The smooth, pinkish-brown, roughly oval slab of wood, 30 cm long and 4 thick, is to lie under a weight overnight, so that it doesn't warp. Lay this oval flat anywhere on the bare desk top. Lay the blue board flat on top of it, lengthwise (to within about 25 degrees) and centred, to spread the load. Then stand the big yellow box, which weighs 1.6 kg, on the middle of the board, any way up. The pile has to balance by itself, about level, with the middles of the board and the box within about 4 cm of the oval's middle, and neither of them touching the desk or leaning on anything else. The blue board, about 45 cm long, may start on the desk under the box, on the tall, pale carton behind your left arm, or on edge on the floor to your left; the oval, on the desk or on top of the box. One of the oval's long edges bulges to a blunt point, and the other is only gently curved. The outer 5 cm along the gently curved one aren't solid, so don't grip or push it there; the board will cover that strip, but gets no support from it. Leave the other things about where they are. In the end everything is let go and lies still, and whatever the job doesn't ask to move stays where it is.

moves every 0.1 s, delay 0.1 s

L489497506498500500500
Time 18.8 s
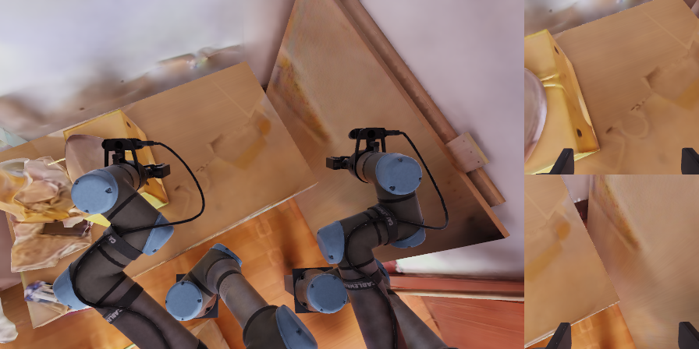C571 R568702330499589546600499503088 L423698323495587549600502505087

L478494512496500500500
L458492525493500499500
L448492531491500499500
L437498539489500499500
L435505540488500499500
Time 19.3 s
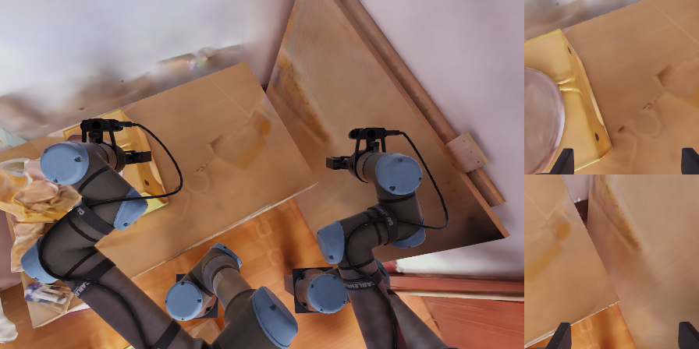C571 R568702330499589546600499503088 L408695332496591541600502506087

L434514542489501499500
L434517542489501499500
L436523541489501499500
L436526541489501499500
L439532540489501499500
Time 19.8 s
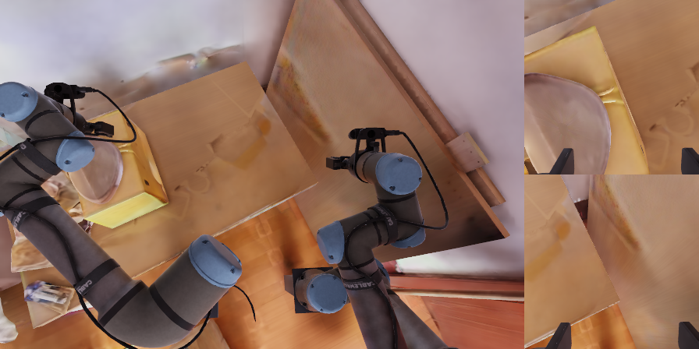C571 R568702330499589546600499503088 L379702351498597524600501504087

L439534539490501499500
L442540538490501499500
L444543536490502499500
L447550534490502499500
L450553532490502499500
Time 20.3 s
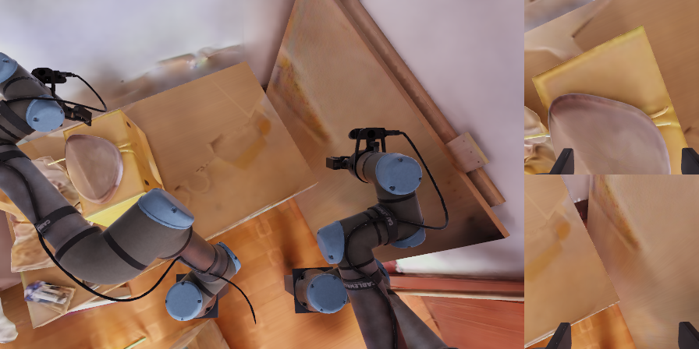C571 R568702330499589546600499503088 L353719368499600508600501502087

L457554528491502499500
L462551524492502500500
L474539517494502500500
L482529511496501500500
L493513505
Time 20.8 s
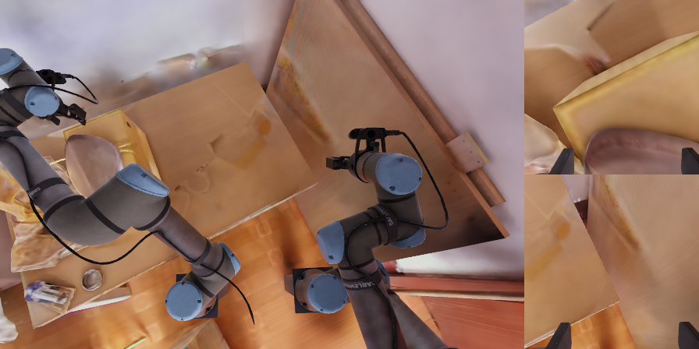C571 R568702330499589546600499503088 L335740378500600496600500500087

L497507502
hold
hold
L499512501
L499525502
L500538501
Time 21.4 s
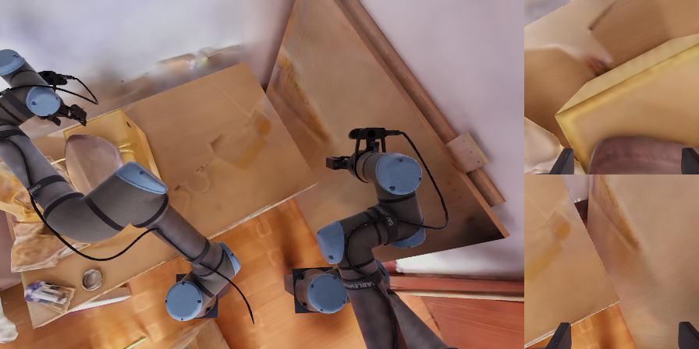C571 R568702330499589546600499503088 L334745379500600495600500500087

L500542501499501500500
L503533495
L506522490
L511509483
L511501480
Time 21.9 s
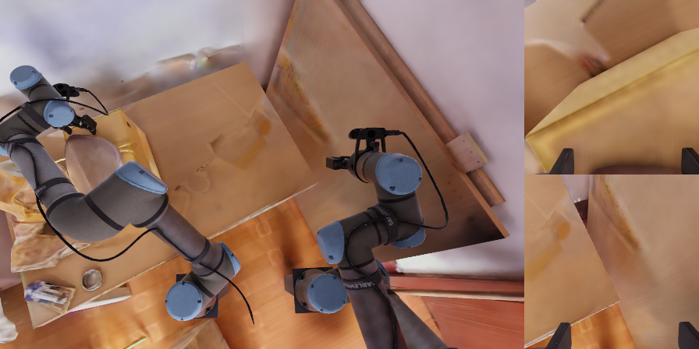C571 R568702330499589546600499503088 L335759378500600494600500499087

L515498474
L517497470
L520498466
L519498466
L517498470
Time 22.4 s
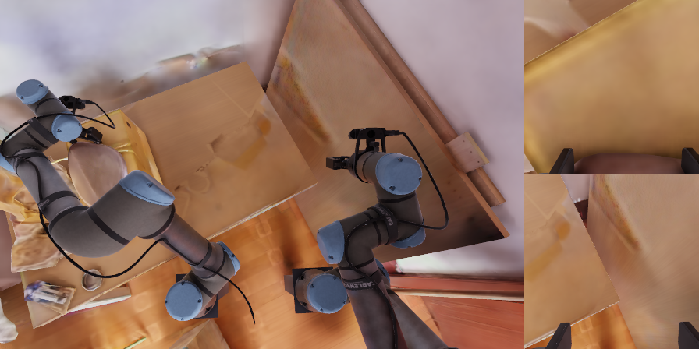C571 R568702330499589546600499503088 L343759365500600494600500499088

L514498475
L508498486
L503499493
hold
hold
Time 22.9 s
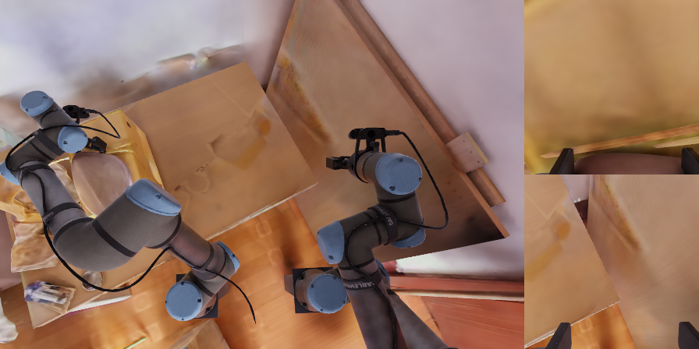C571 R568702330499589546600499503088 L347759357500600494600500499088

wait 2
L495495508
L490491517
L491468516
L497449508
L499440483500498494500
L498444464500496489500
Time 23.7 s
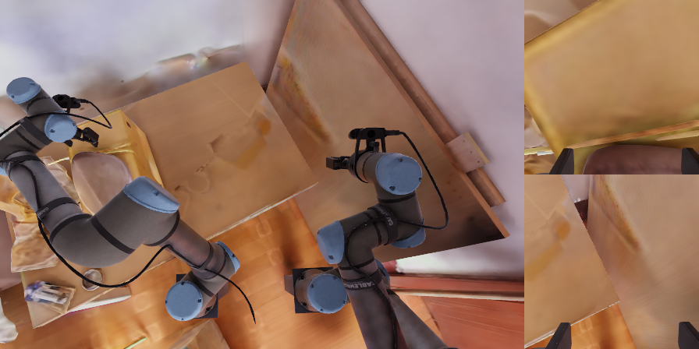C571 R568702330499589546600499503088 L344746361501600494600499499088

L499469440501493481500
L501486431502491479500
L507499424505488475500
L512497425506486474500
L518494432510484474500
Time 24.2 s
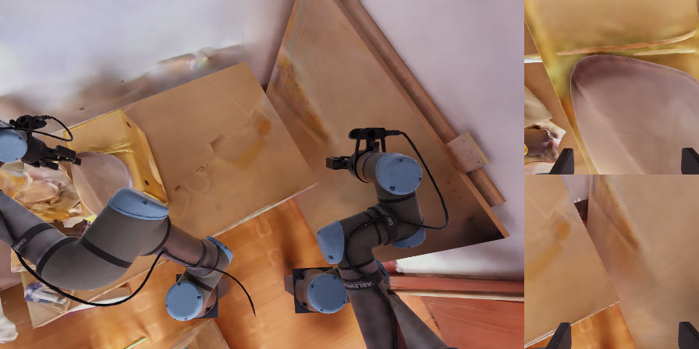C571 R568702330499589546600499503088 L345735333531595499594469511088

L520493439512482475500
L521495448515480477500
L521498453515480477500
L522504460515479479500
L522508464516479479500
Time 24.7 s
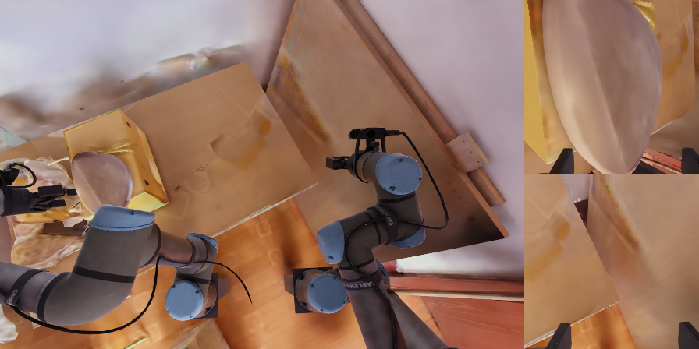C571 R568702330499589546600499503088 L354734308560574530570433525088

L522514470516478481500
L522517473517478481500
L523523478516477482500
L522526481517476483500
L521526488516475485500
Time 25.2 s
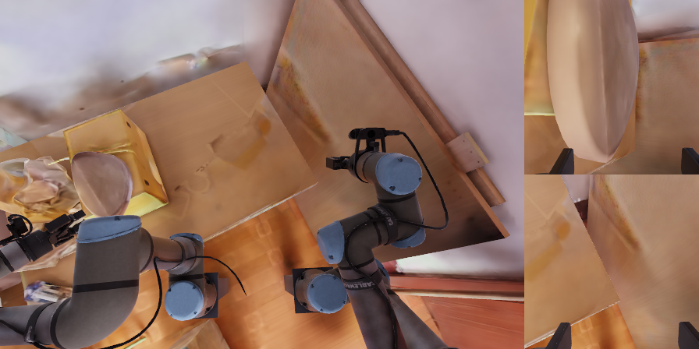C571 R568702330499589546600499503088 L364741294561542567537410524088

L519523492516474486500
L517520497515473487500
L516518499515472487500
L513515502513474489500
L510512503512476491500
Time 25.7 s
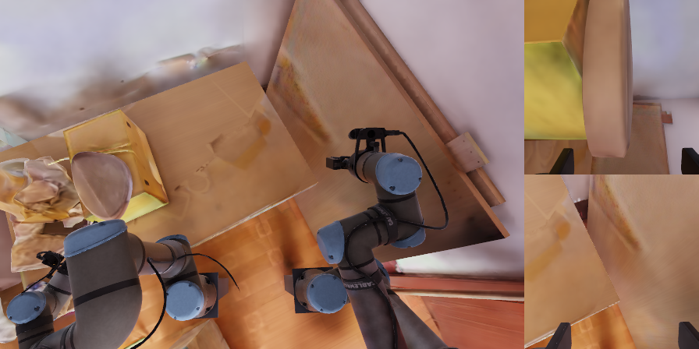C571 R568702330499589546600499503088 L373751292533512594509401510088

L505508503508482494500
L503505502506487496500
L501502501503494498500
hold
hold
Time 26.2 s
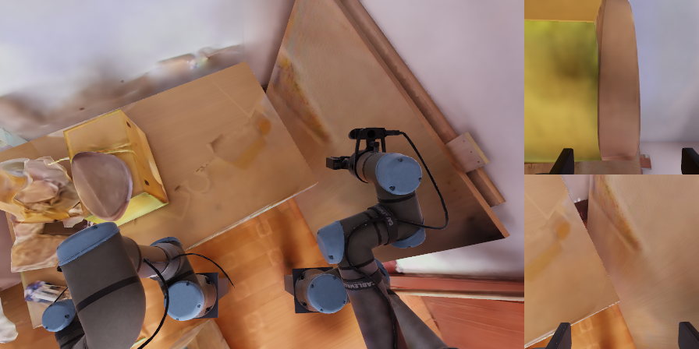C571 R568702330499589546600499503088 L375754293511500599500400500088

hold
hold
L502502511
L505504522500499500500
L506504531
L505502530
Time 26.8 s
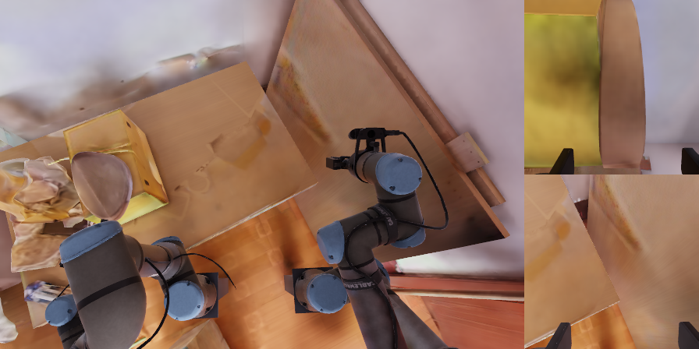C571 R568702330499589546600499503088 L376755297510499599500400499088

L503501527
L503500524
L502500514500500500460
L501500506500500500460
L500500500500500500460
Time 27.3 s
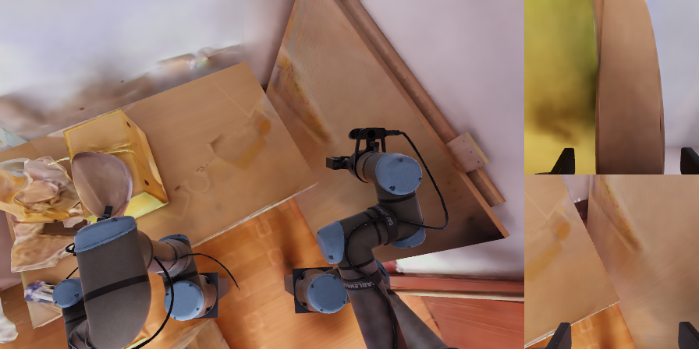C571 R568702330499589546600499503088 L377755307510499599500400499079

L500500500500500500460
L500500500500500500460
L500500500500500500460
L500500500500500500460
L500500500500500500460
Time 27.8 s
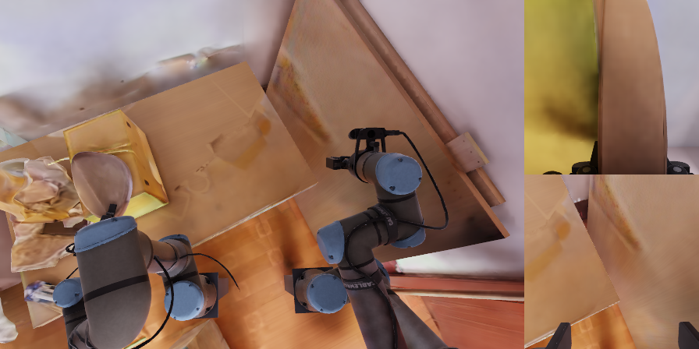C571 R568702330499589546600499503088 L377755307510499600500400499041

L500500500500500500460
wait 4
L500499500
hold
L500498500
L500497500
L500497500
hold
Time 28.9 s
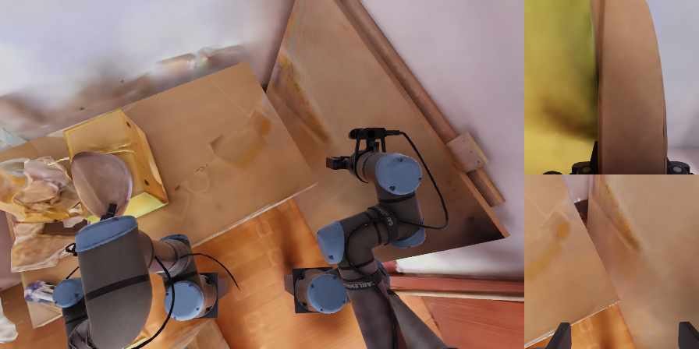C571 R568702330499589546600499503088 L377755307510499600499400499041

hold
hold
L500488500
L500476500
L510464502499501500490
L519460504499502500490
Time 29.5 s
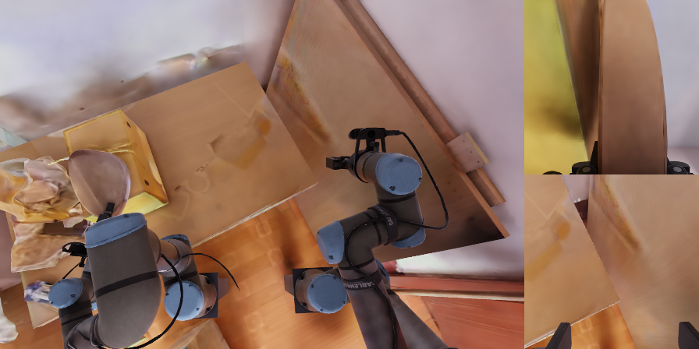C571 R568702330499589546600499503088 L378749307510499599500400499041

L537461511499505499490
L545465517500506499490
L555473526500507500490
L555478531500507501490
L555485535500507501490
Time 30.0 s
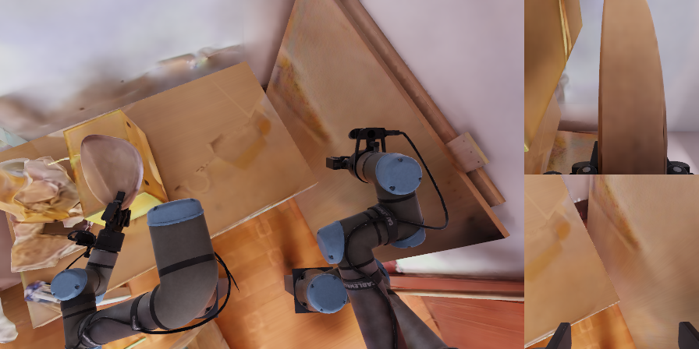C571 R568702330499589546600499503088 L395734314518500598499400500041

L554488537501507501490
L555494538501506501490
L555496539502506502490
L555502538502505501490
L555504538502505501490
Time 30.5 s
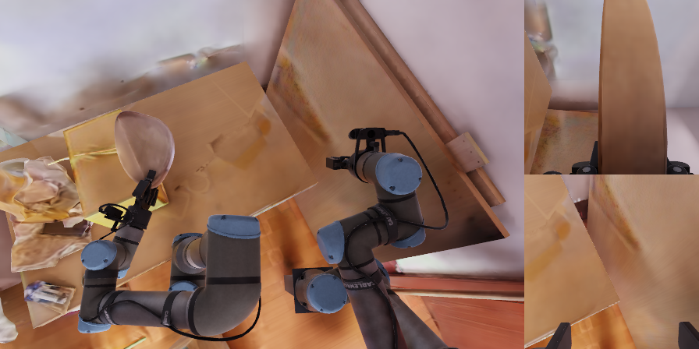C571 R568702330499589546600499503088 L420729331527499596501400499041

L556510536501503500490
L556512535500503500490
L556517532499502499490
L556520530
L556525527497500499490
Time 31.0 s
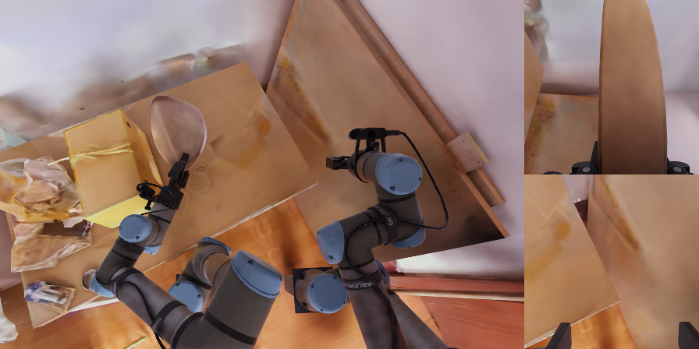C571 R568702330499589546600499503088 L445734347532499595501400498041

L556528526496500499490
L555531523495499500490
L554531522496499500490
L554533520496498501490
L554534519495498501490
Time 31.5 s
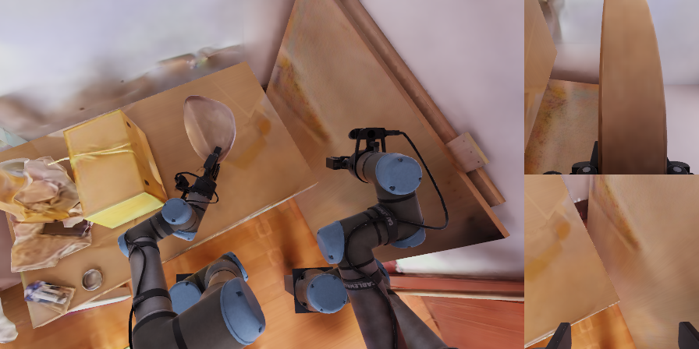C571 R568702330499589546600499503088 L470747357531504595500400504041

L554535517495497501490
L554535516495496501490
L554535516496495501490
L555535515496494501490
L554536514496493501490
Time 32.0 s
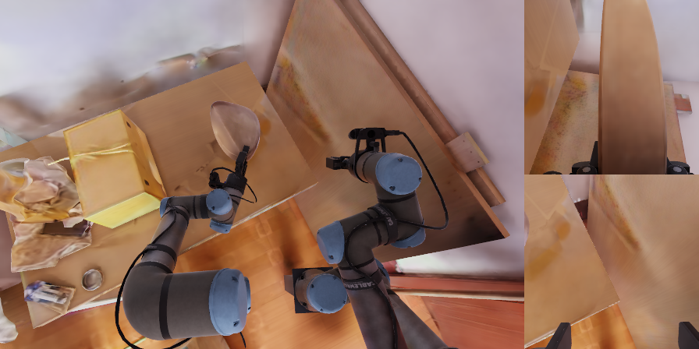C571 R568702330499589546600499503088 L494763365525512596502401512041

L554536513496493501490
L552538513495493501490
L552538513495493501490
L540539509494494501490
L529538506494495502490
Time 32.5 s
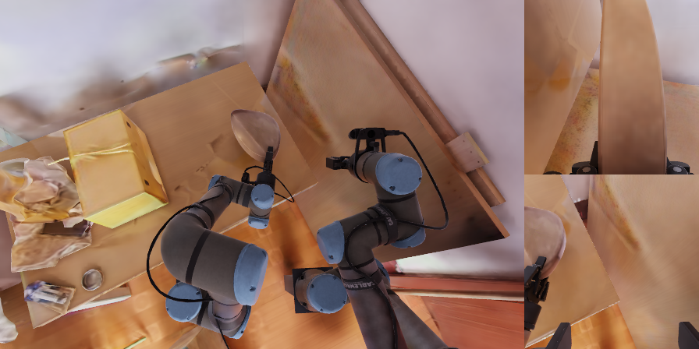C571 R568702330499589546600499503088 L517780370514520597502402520041

L513538502494497501490
L509537502494498501490
L502532500495500500490
L502527501495500501490
L501521500493500501540
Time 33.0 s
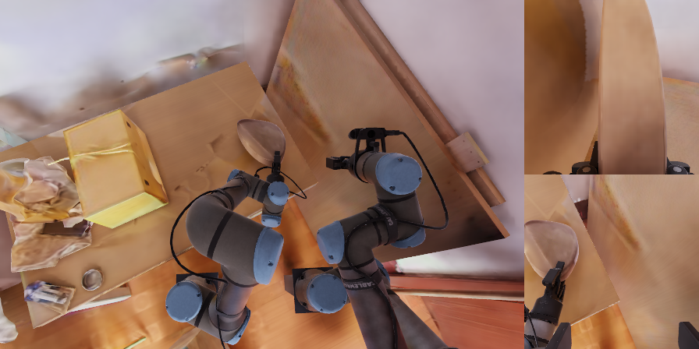C571 R568702330499589546600499503088 L523796371510529595503404529041

L500518500490500501540
L501514499488500501540
L500516498486500501539
L500515499487500501527
L500514499489500501515
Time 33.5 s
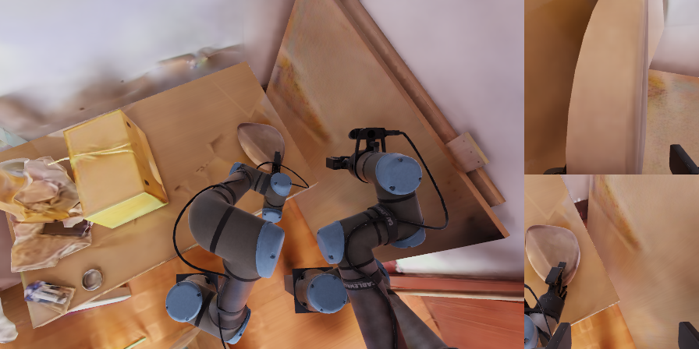C571 R568702330499589546600499503088 L523803371509545589504411545078

L500508500494500501500
L500504500
hold
hold
hold
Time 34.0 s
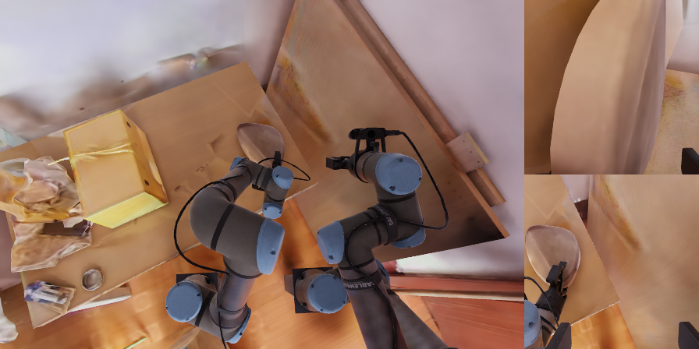C571 R568702330499589546600499503088 L523805371509551585505414551088

L499502490497500500500
L498502480495500500500
L497501471492500500500
L498499471492500500500
L498488475493500501500
L499477479495500501500
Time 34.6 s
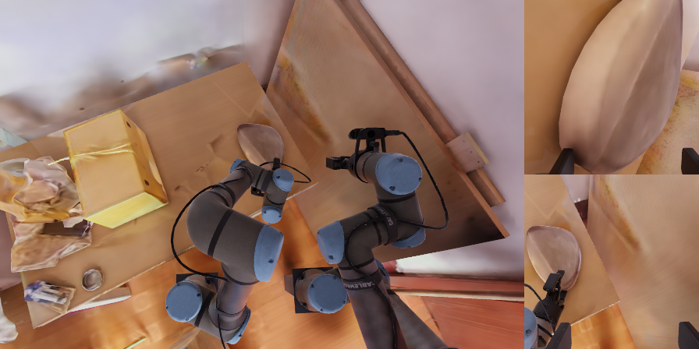C571 R568702330499589546600499503088 L522806362508559580506419559088

L498460486
L497452490500500499500
L487445495502502498500
L477446496503504496500
L457449497506506494500
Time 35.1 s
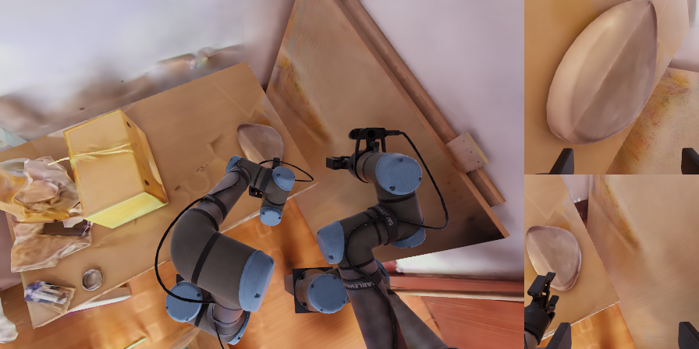C571 R568702330499589546600499503088 L519787356510561579506421560088

L447450498509507491500
L438450500513507490500
L439450500515506489500
L438450499517504490500
L438450498518503490500
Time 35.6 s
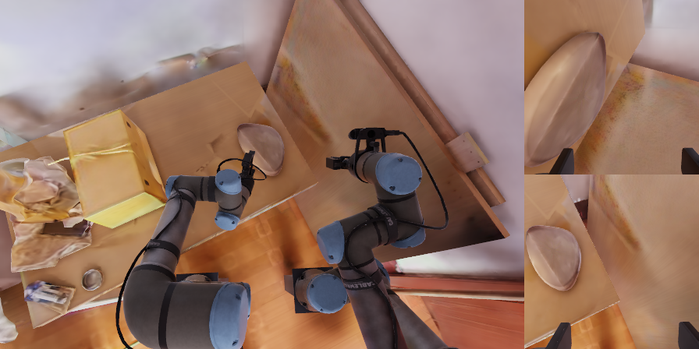C571 R568702330499589546600499503088 L495765356525544586499411546088

L438450496518503492500
L438451495518502493500
L437453491517501496500
L436456488517501497500
L435460481515501499500
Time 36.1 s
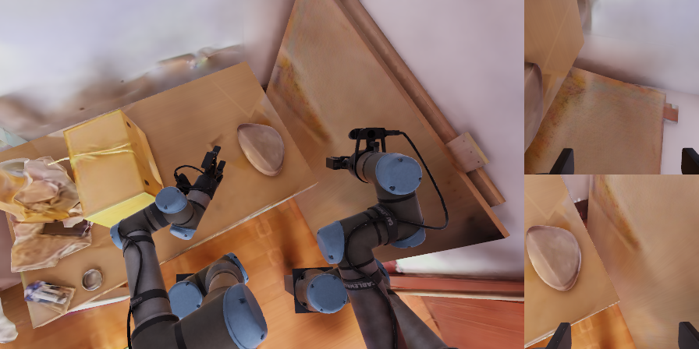C571 R568702330499589546600499503088 L466743354532516593490403520088

L435463477514501501500
L435468470511500503500
L435472467509500504500
L436478460506499505500
L437481457504499506500
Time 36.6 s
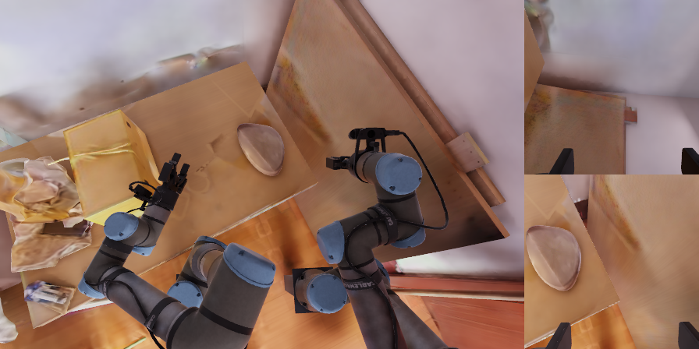C571 R568702330499589546600499503088 L437728342533499594492400501088

L441486451500498507500
L443488448499498507500
L447491443497496507500
L449493440496496507500
L454495437493495506500
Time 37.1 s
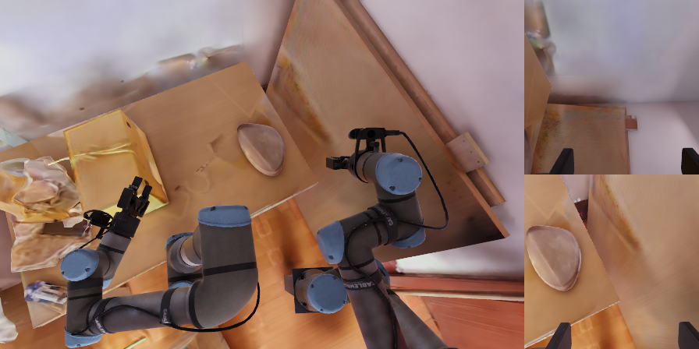C571 R568702330499589546600499503088 L411722319529502596503400501088

L457496434492494505500
L462496431491493504500
L466497429491492503500
L472497427490492502500
L476498425490491501500
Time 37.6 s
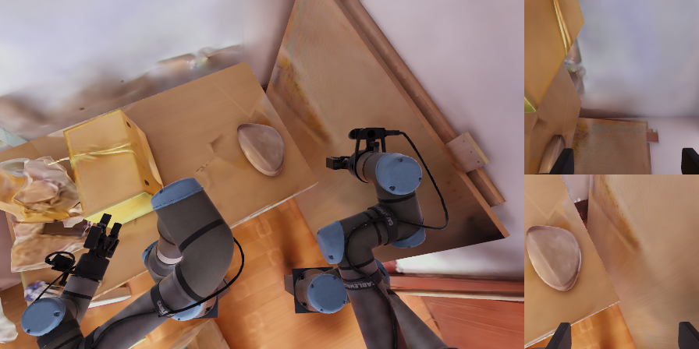C571 R568702330499589546600499503088 L393720289519516597509402515088

L482497423490491500500
L486498423491490499500
L493498422491489497500
L497499422491488496500
L505499421491487495500
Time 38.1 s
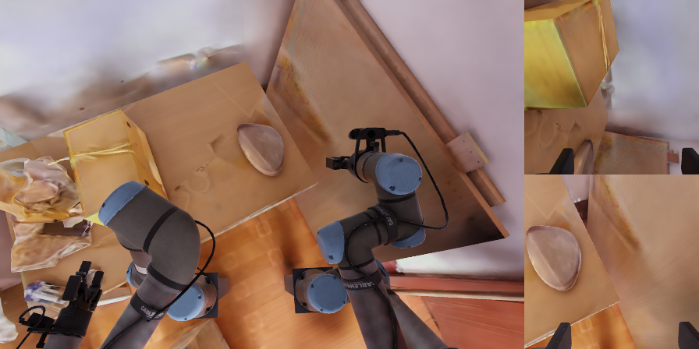C571 R568702330499589546600499503088 L386719254504531595505405530088

L509500422492487495500
L518502423493486495500
L522503425494486494500
L530505428495485493500
L534505430495485492500
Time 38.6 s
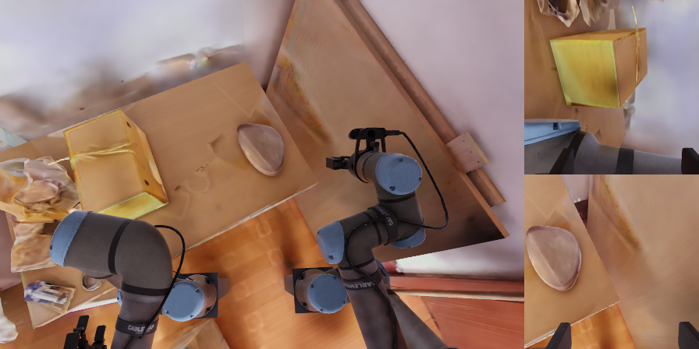C571 R568702330499589546600499503088 L392720220488542590489409541088

L542508435496484492500
L547509438497483492500
L553512444498482492500
L556513447499482492500
L561516454500482492500
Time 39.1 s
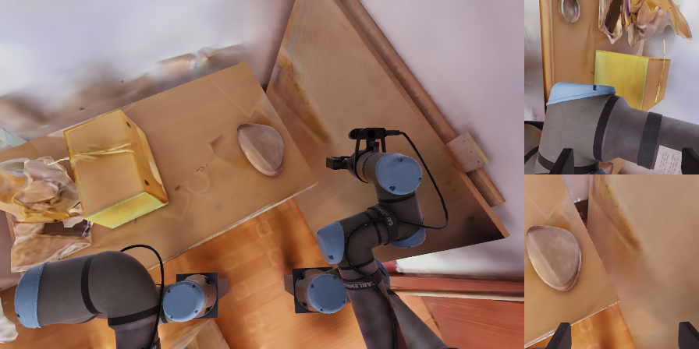C571 R568702330499589546600499503088 L412724191471549582468414540088

L564517458501482493500
L567520466502481494500
L568522470502481495500
L569526476503480496500
L570528479503479498500
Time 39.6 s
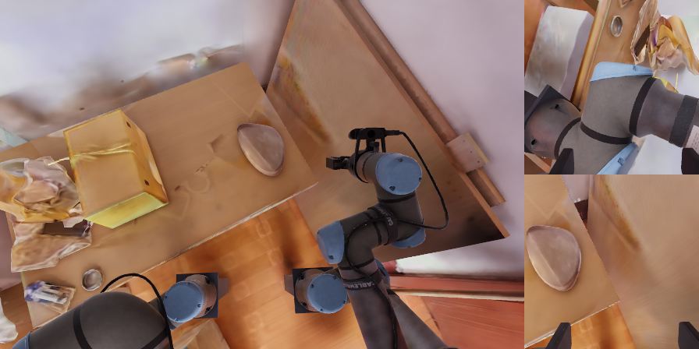C571 R568702330499589546600499503088 L441733174453551572450418526088

L569533484504478501500
L568536487503477503500
L564542490503476506500
L561545491502475508500
L554552489500474513500
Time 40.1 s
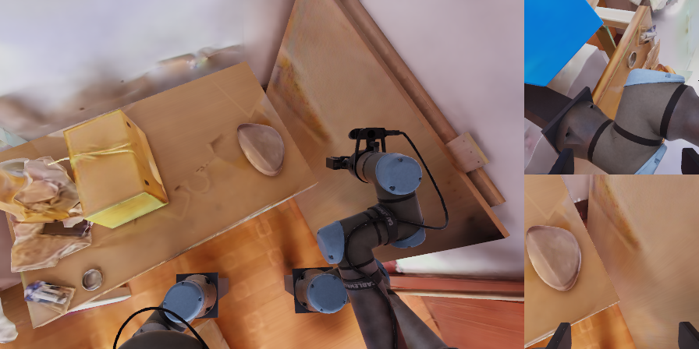C571 R568702330499589546600499503088 L471749168429546553448415503088

L550556486497474515500
L541560480495473518500
L535560476493473519500
L526560469492473520500
L522559465490474520500
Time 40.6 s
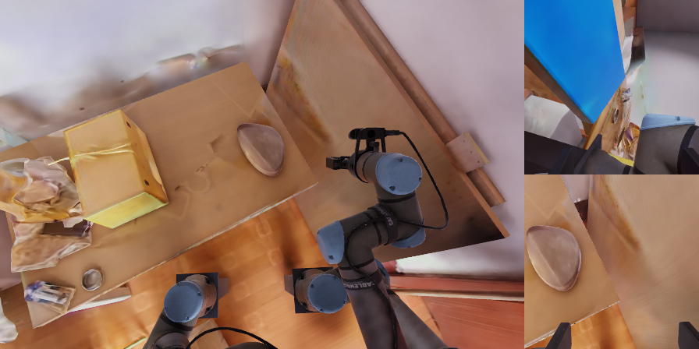C571 R568702330499589546600499503088 L491774159405526516473404491088

L516555463491476517500
L512550464491478515500
L507537473494483510500
L505527480496488508500
L502512491498494504500
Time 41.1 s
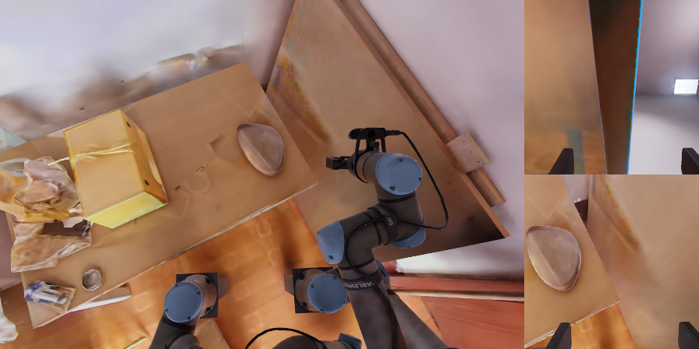C571 R568702330499589546600499503088 L497796145402502481498400499088

L501506496
hold
hold
hold
L489500503
L479499505
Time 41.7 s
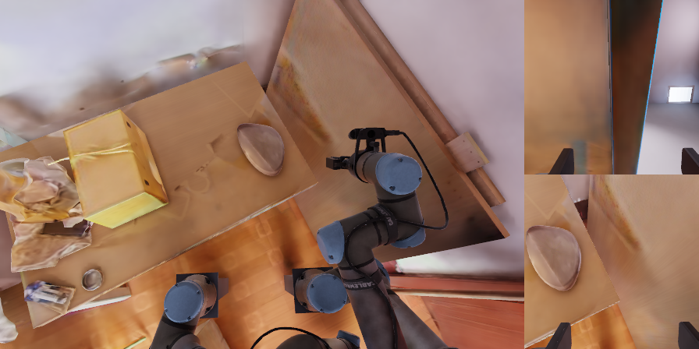C571 R568702330499589546600499503088 L497798143403499477501400500088

L468498507
L466498507
L466498503
L470499498
L476499495
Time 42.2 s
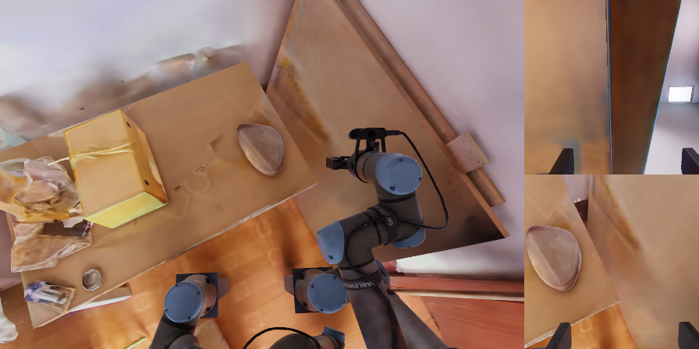C571 R568702330499589546600499503088 L484798145403499477501400500088

L478499495
L487499497500500499460
L494499498500500499460
L501499500500500499460
L500499500500500500460
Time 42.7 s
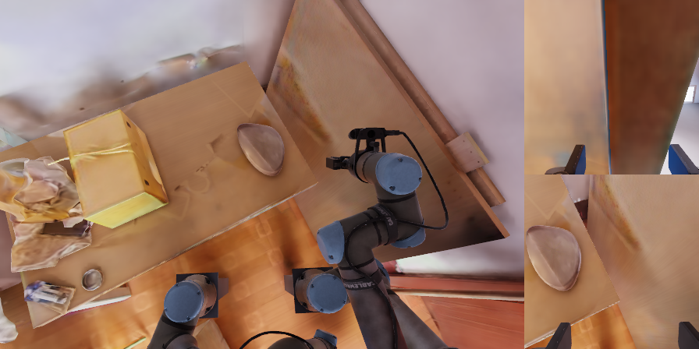C571 R568702330499589546600499503088 L477798144403500477500400500064

L500499500500500500460
L500500500501500500460
L502500500500501499464
L501500500500501499464
L501500500500500499464
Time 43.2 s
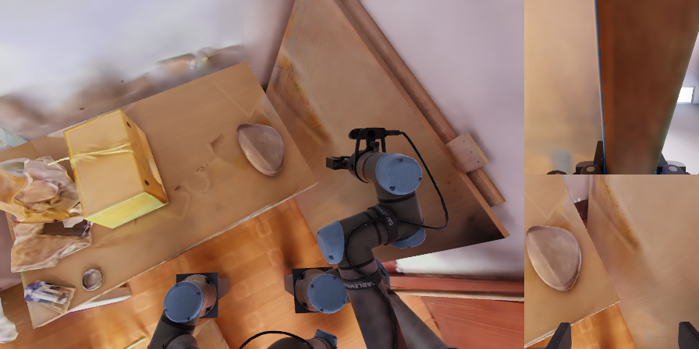C571 R568702330499589546600499503088 L477797144403499477501400499036

hold
hold
hold
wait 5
L501489499
L500477499
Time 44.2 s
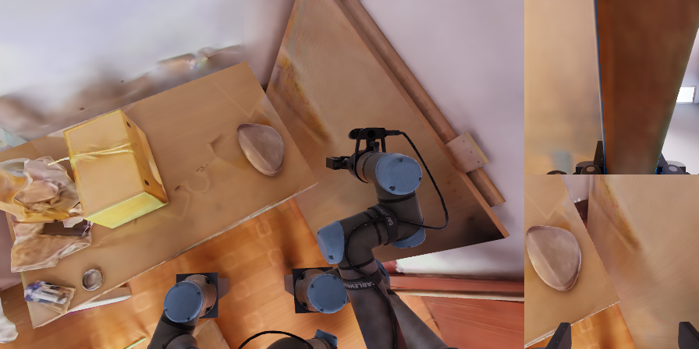C571 R568702330499589546600499503088 L477797144403500477500400499036

L498464495500499498490
L496460492501499497490
L490453481502497493490
L484449474503495490490
L468444469503494488490
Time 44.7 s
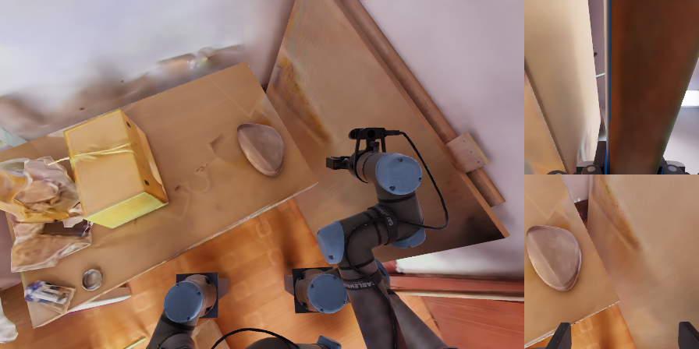C571 R568702330499589546600499503088 L475781140403507475494400498036

L459444471503494489490
L444449480502497492490
L438454487501499494490
L429463499500503498490
L428468505500504499490
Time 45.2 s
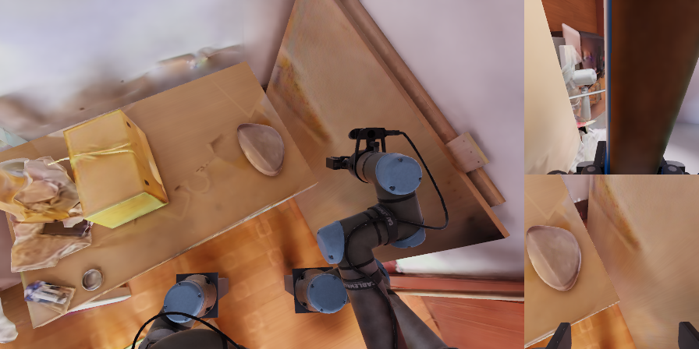C571 R568702330499589546600499503088 L454758130407521470480402494036

L425476516501506502490
L425480521502508503490
L426485529502510504490
L428487533502512505490
L431489540502513505490
